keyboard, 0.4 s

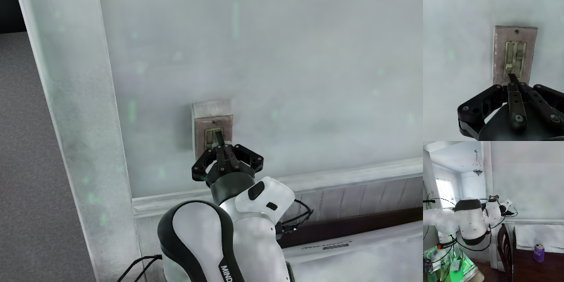R 13 723 724, -18 2 98, -98 2 -18, 0. Camera 1110, 0 71 71, 100 0 0

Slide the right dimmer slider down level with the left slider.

> a1 w8 x1
